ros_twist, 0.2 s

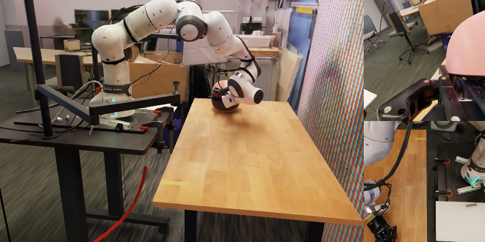R 391 423 119, -67 73 -15, 71 58 -39, 4. Camera 569 -1275 553, -20 92 -34, 98 21 0

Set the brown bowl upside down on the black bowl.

twist: {linear: {x: -0.001, y: -0.001, z: -0.015}, angular: {x: -0.02, y: 0.00, z: -0.03}}
gripper: {position: 0.000}
